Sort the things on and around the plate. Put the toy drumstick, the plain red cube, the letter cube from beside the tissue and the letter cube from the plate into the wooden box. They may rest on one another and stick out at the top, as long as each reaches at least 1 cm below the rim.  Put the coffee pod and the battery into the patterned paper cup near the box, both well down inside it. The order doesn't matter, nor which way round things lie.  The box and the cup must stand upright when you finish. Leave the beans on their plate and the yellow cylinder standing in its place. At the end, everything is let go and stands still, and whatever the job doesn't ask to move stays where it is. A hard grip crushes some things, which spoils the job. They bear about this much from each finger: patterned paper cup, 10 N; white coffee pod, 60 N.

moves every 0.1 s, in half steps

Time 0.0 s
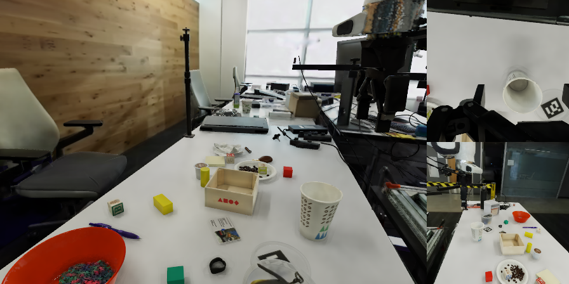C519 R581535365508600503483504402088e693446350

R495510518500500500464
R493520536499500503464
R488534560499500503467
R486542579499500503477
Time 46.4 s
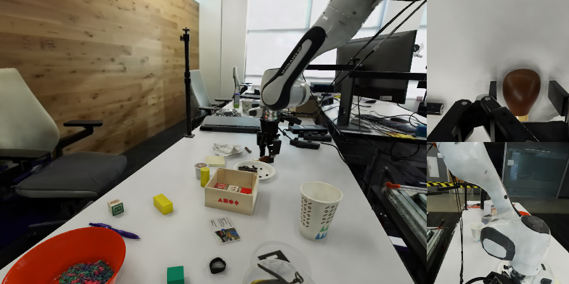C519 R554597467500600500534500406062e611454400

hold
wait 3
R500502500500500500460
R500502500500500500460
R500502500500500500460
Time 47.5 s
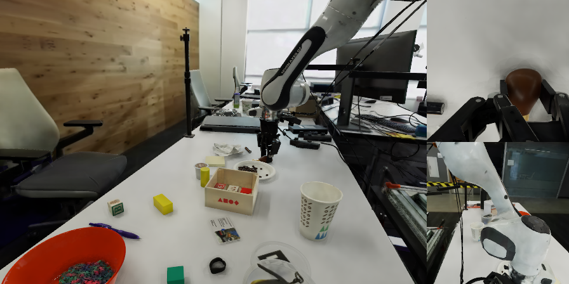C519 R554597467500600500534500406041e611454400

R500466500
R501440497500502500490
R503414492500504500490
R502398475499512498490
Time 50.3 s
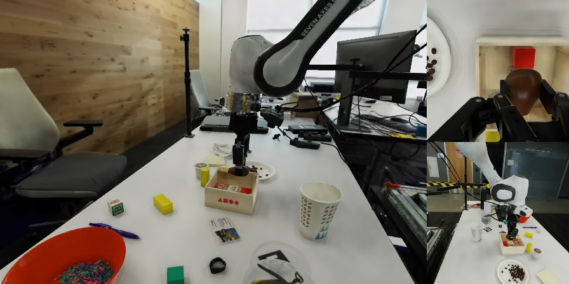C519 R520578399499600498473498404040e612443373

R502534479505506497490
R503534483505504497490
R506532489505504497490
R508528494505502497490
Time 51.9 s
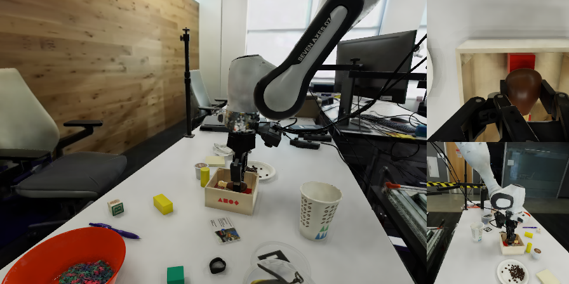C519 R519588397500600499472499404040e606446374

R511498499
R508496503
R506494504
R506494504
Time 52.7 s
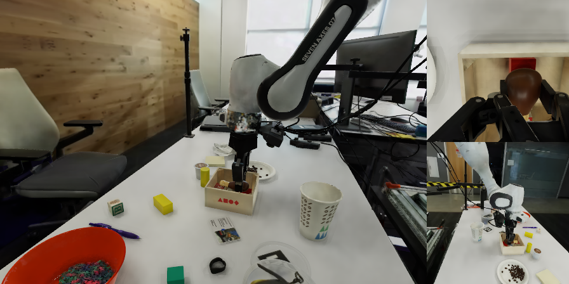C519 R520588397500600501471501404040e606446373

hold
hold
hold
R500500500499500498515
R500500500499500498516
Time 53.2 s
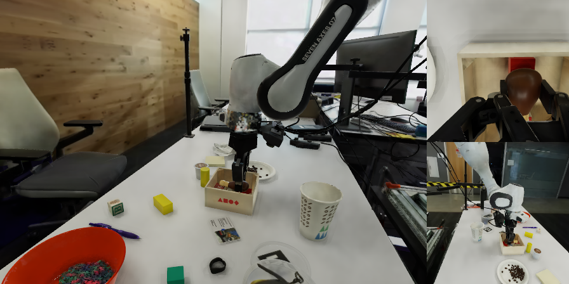C519 R520588396500600501471501404043e607446373

R500500500499500498516
R500500500499500498510
R498480501
R496460502
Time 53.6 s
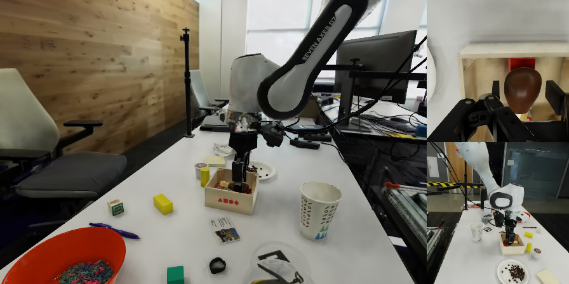C519 R521587396500600501471501404056e607445373

R483440515499508498500
R471424527500516500500
R455436545498526501500
R443454557498534501500
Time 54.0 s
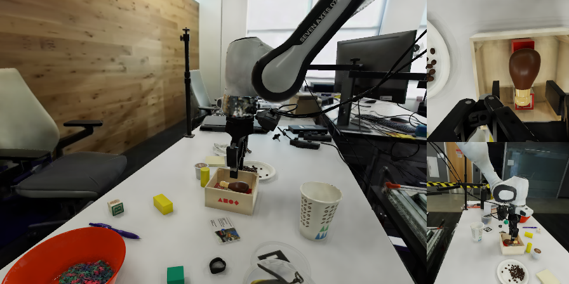C519 R517577401500600501464501407056e610444373

R435480565497540499511
R428498568497544497511
R422514569495544498508
R415522570495544498500
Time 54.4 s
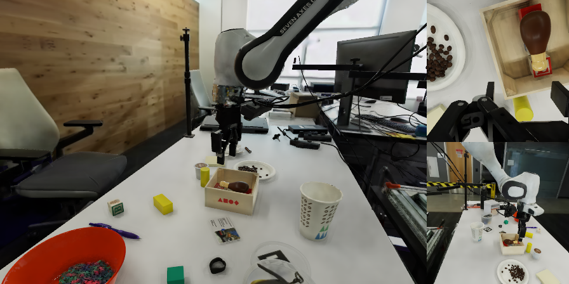C519 R510573411500600502445502416067e606446375

R414524571495544498500
R415524570496544500500
R431524551496532500500
R439526544496528500500
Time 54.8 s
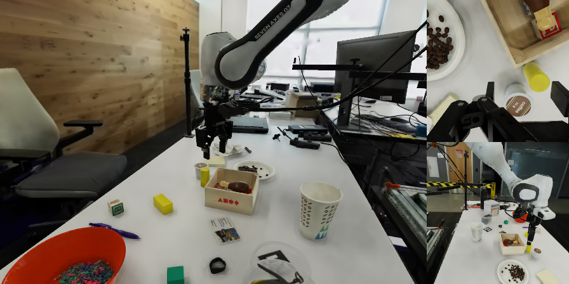C519 R501574420500600502431502428067e599453378

R445528539495526498500
R448528535493526499500
R453526533494522501500
R459532526496516500500
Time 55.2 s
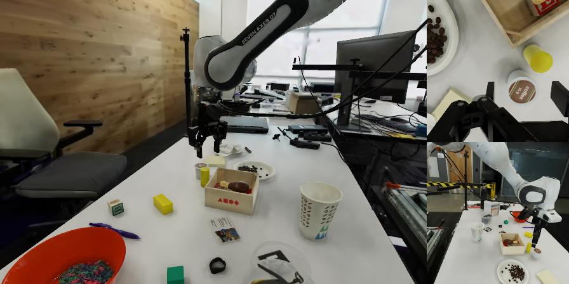C519 R496576425500600502423501436067e594457380

R467534520496512500500
R471534513496508500500
R475534512494508501500
R476532511494506501500
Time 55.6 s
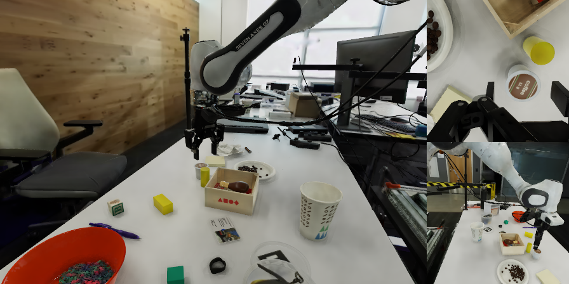C519 R494578427500600502421502439067e592460381

R477532513494506501500
R479530512496506500500
R481526507496506500500
R484522503496504500500
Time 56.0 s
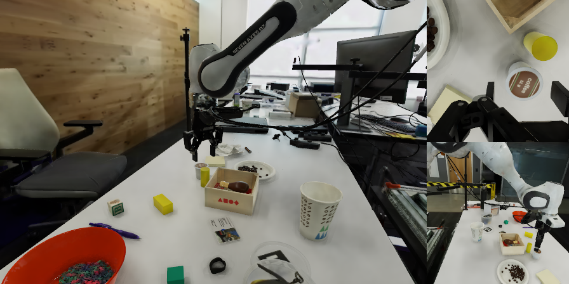C519 R492580429500600502420502440067e590462382

R486518502496504500500
R487516501494504501500
R487516501494502501500
R487516501496502500500
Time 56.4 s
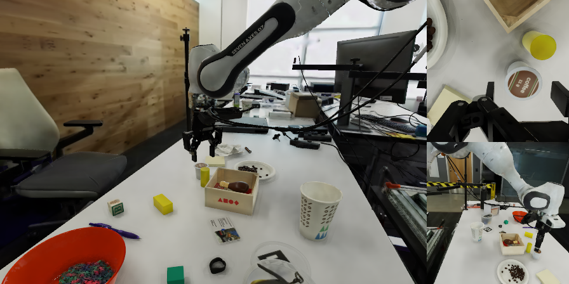C519 R492581429500600502419501441067e590463382

R490514502
R492512502
R494506501
hold
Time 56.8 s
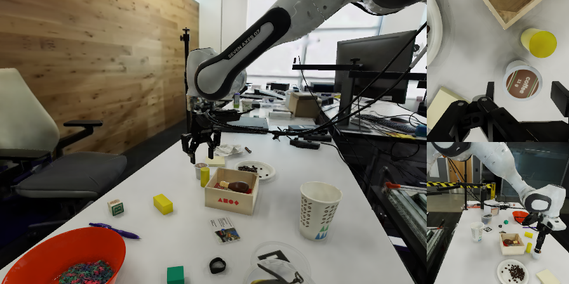C519 R491583429501600501419501441067e588465383

hold
R501496497
R503496497
R503498497
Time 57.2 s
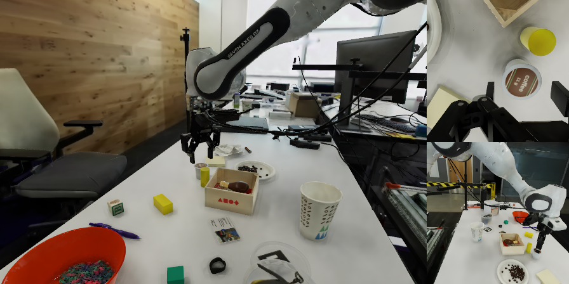C519 R490583429500600501419501441067e588465383

R503498497
R503498497
R503498497
R504498498
R504498498
R504506498
R502514499
R501520497
R501524497
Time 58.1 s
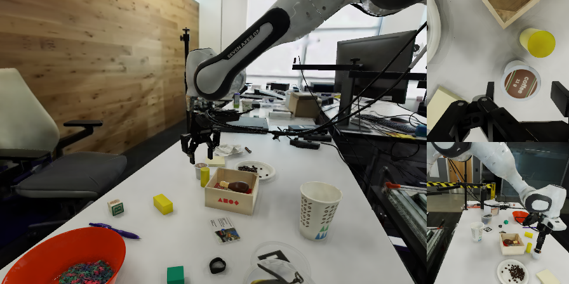C519 R490583429500600500419500441067e588465383

R500526500
R498528501
R496528502
R495524503
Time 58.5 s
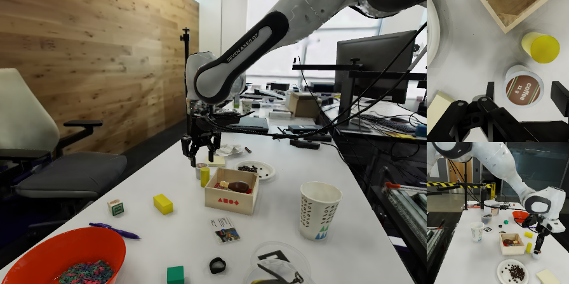C519 R491586428502600500419501441067e587466383

R493520503
R491514504
R490512507
R492510506
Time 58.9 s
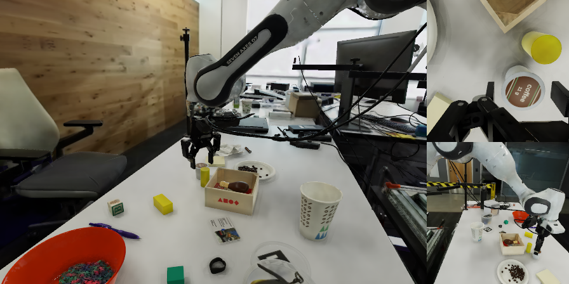C519 R491587428501600500419501441067e587467384

R495508504
R498504501
hold
hold
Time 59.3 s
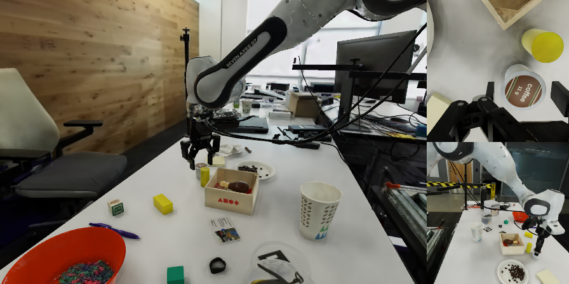C519 R490588429500600500419500441067e587468384

hold
hold
R502498499498500501481
R502498499500500500481
R502498499500500500484
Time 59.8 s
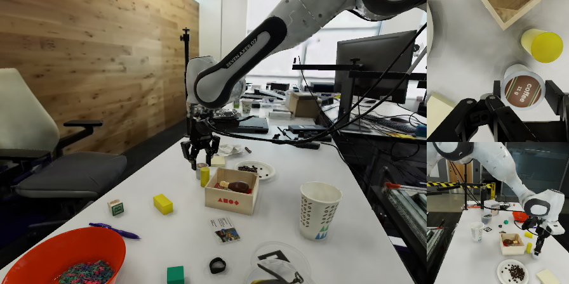C519 R490588429500600500419500441052e587468384

R502498499500500500493
hold
R502498499
R502480499
R502464499
R502436499
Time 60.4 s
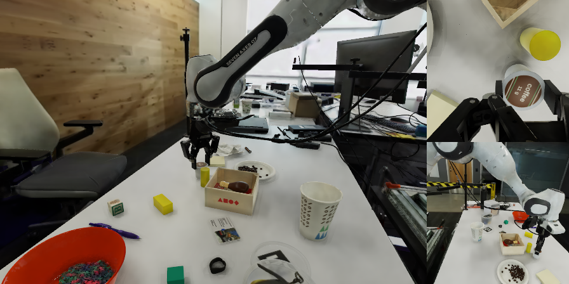C519 R490587429500600500419500441050e587467384

R504414498
R511398495
R516392492
R526394486
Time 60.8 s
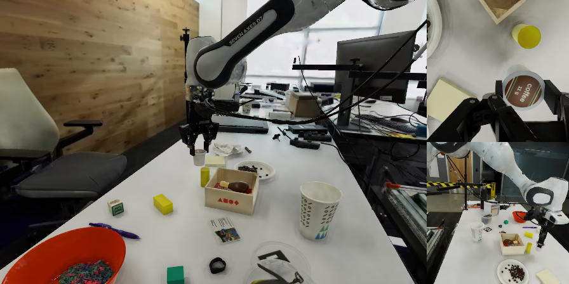C519 R488575429498600500419498441050e590462382

R534400482499500494500
R549412468501500493500
R560422459501500493500
R574438446501500493500
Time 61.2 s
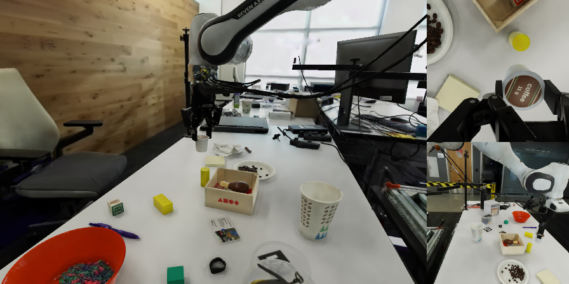C519 R491562426497600499420497440050e596455380

R584450439503502492500
R593464435503504492500
R597474433504504494500
R597484433505504496500
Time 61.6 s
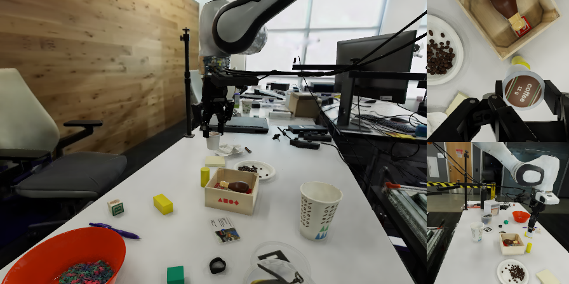C519 R502556416500600497420498440050e606446375

R595490434505504497500
R593492435505504497500
R591492434506504499500
R589492435504504500500
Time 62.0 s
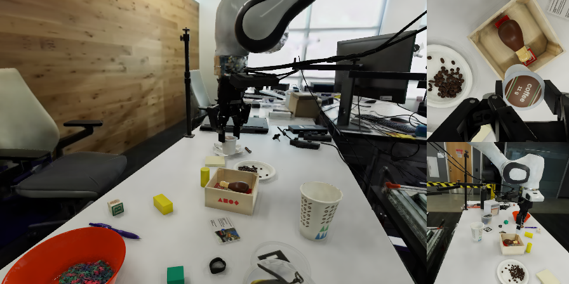C519 R513556406501600497420499440050e616440371

R587490436505504502500
R585490437505504502500
R585488437505504502500
R583488437505504502500
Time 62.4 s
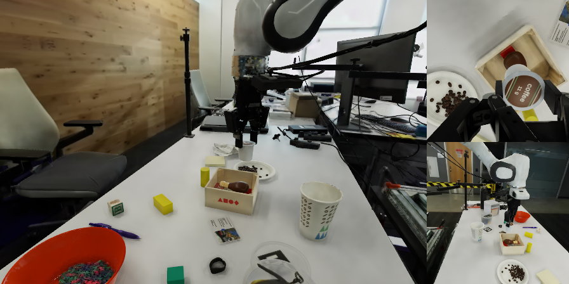C519 R523556397501600497420499440050e625436368

R583488437505504502500
R582488438505504502500
R582490438505504502500
R580490439505504502500
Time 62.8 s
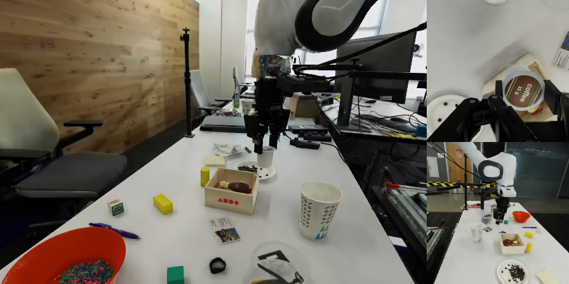C519 R535556386501600497420499440050e638433364

R580488439505504502500
R578488440505504502500
R578488440506504504500
R576488441506504504500
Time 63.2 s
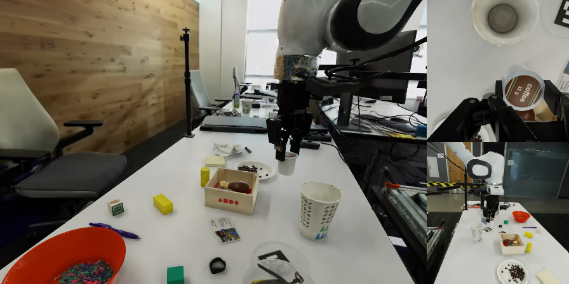C519 R546556376502600498420500439050e649432361

R576488441506504504500
R575492439504506505500
R572494441504506505500
R552494456502506504500
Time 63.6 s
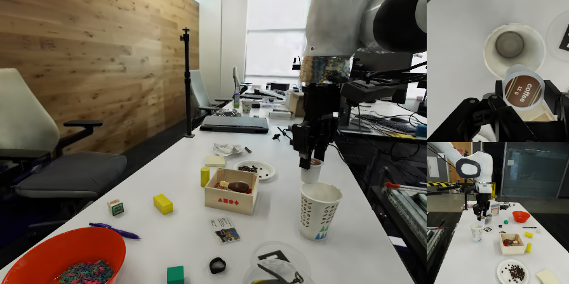C519 R557557367502600500421501439050e660433359

R538510467502506504500
R524522476500506504500
R515532480499506503500
R510526482
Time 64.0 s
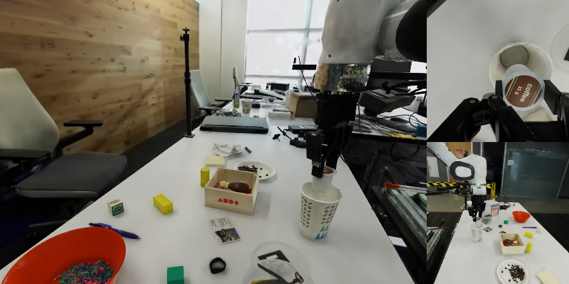C519 R562560364501600500420501440050e664433358

R502524486
R495522489
R491522489
R491520489
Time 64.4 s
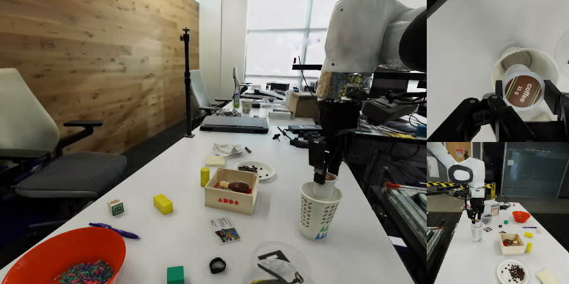C519 R563564364501600500420501440050e663433358

R491520489
R491520489
R491520491
R490514492
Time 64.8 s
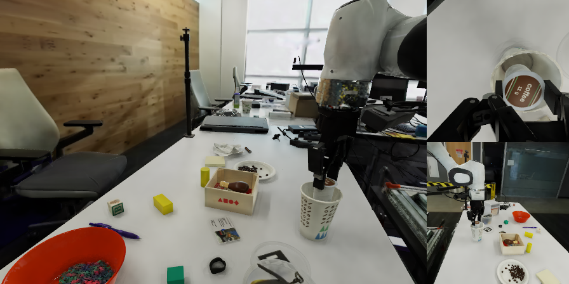C519 R563567364501600500420501440050e660433358

R490508492
R490502492
R490500492
R490498492
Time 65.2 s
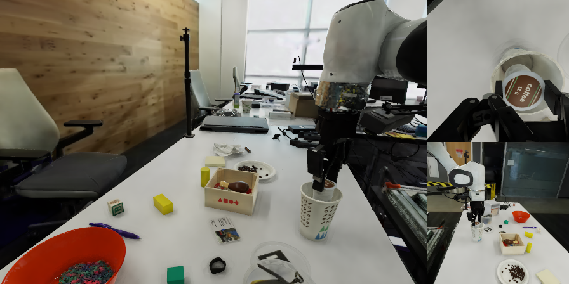C519 R563568364501600500420500440050e659433358

R490498492
R492498493
R491498495
R493498499
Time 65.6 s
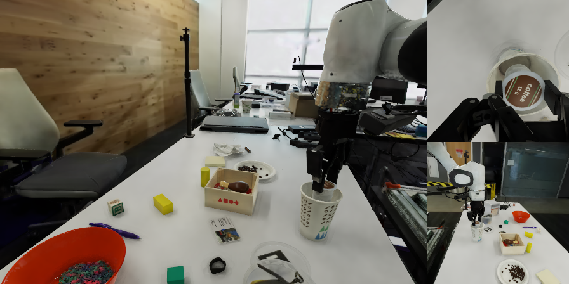C519 R562567363500600500419500441050e658433359

R496498500
hold
hold
hold
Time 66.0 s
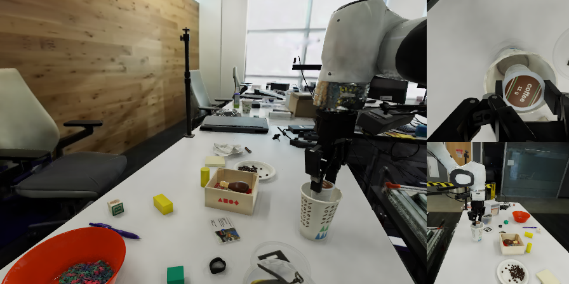C519 R562567363500600500419500442050e658433359

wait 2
R503506501
R502512499
R502516499
R500520500
R498522501
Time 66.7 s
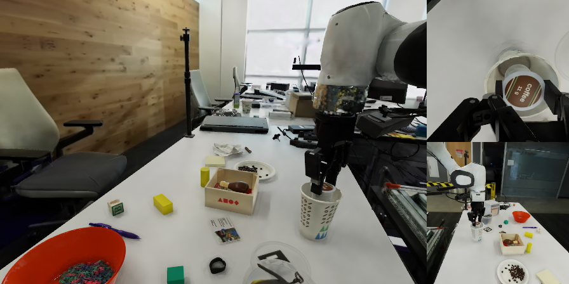C519 R562569363501600500419501441050e656432359

R498524501
R498526501
R500520500
R501514502
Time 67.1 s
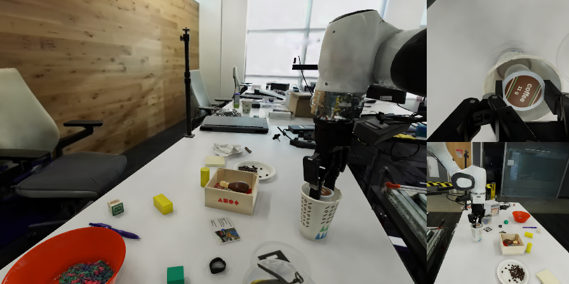C519 R562572362502600499419501441050e653432359

R501508502
R501504502
hold
hold
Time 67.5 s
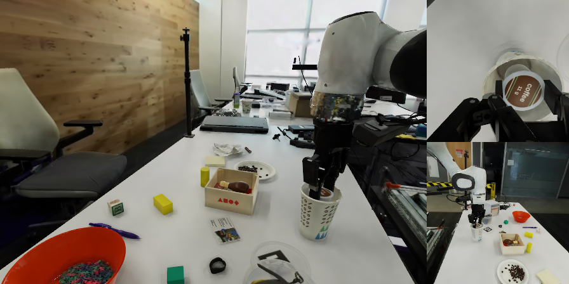C519 R561572362501600499419501441050e652432359

hold
R505504502
R505502502
R504502500
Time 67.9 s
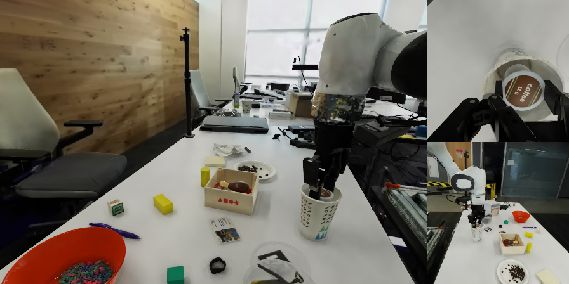C519 R562573362501600499419500441050e652432359

hold
hold
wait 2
R501496502501500502504
R501496502
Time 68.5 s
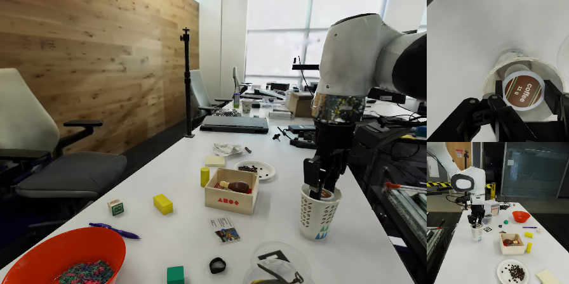C519 R562573362501600500419500441052e652432359

R501496502
R501496502
R502476504500500500481
R502456504500500500481
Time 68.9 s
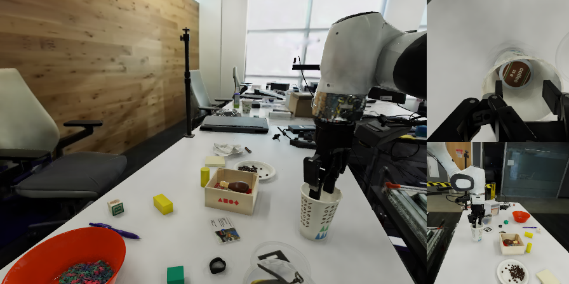C519 R561572362500600500419500441050e653432359

R501436513502500499485
R502420523501500497495
R494432549501502497500
R490450573501504497500
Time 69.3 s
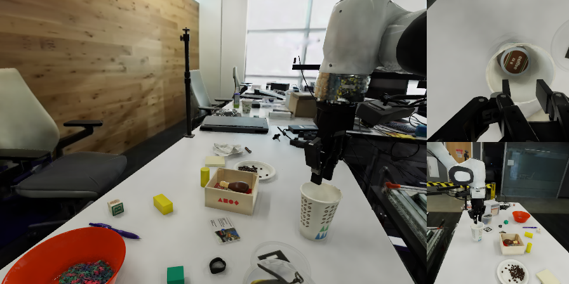C519 R561563366498600501418499443036e661433358

R487476592498504496494
R487496601497504495494
R484508604498502492500
R481514601498502492500
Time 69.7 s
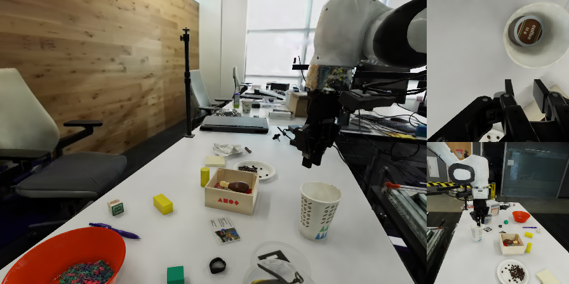C519 R560561377497600501415497447029e662433358

R476518601498502492500
R473520603498502492500
R470520606499502494500
R468522607499502494500
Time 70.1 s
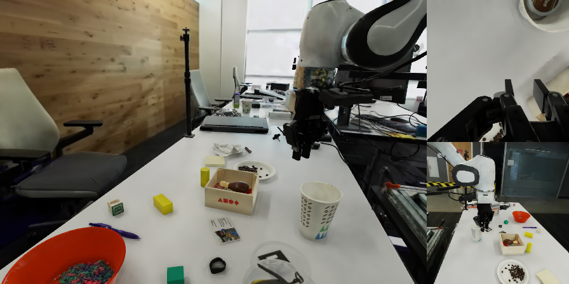C519 R558562391498600500413498451029e655432360

R469524609500502496500
R469524609500502496500
R470526611
R470526611500502496500
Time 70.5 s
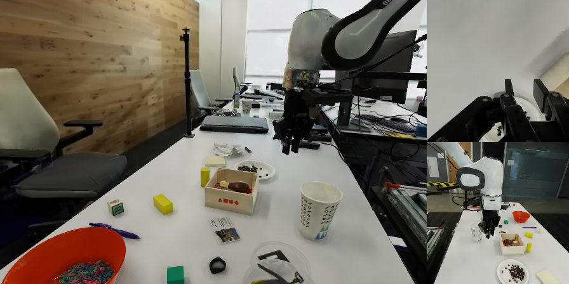C519 R556563404498600500411498454029e648432364

R470526613
R470526613500502496500
R470526613498502496500
R470528611498504496500
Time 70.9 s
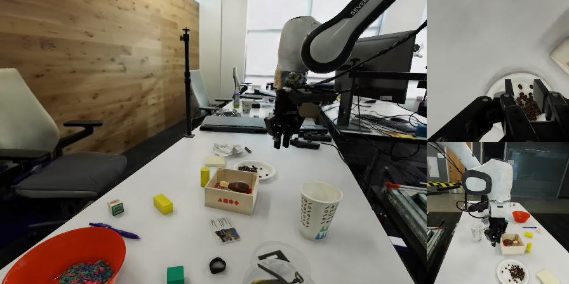C519 R553565421498600501410499457030e639434369

R470528611498504496500
R470528611497504495500
R470530611497504495500
R471530610497504495500
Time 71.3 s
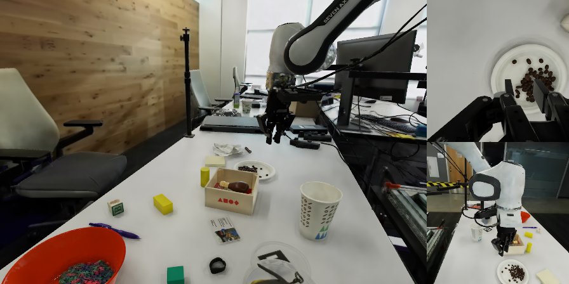C519 R550567435498600501408498461029e630436374

R474530611497502495500
R476530610497502495500
R478530609495502494500
R477530608495504494500
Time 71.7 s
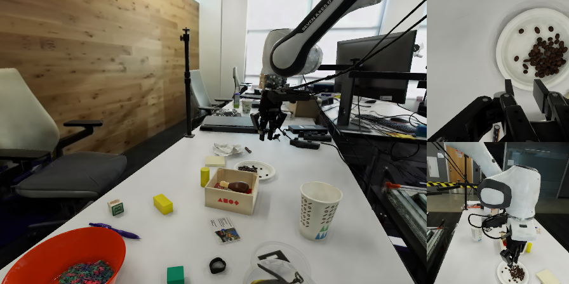C519 R547568448497600502407498464030e623439379

R477530608495504494500
R477530608495502494500
R477530608495502494500
R478530609495502494500
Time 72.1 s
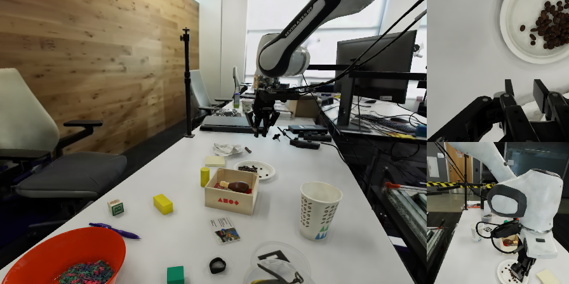C519 R544570463497600502405498469030e616444387

R478532609497502493500
R478532609497502493500
R477538608495502494500
R477542603495502494500
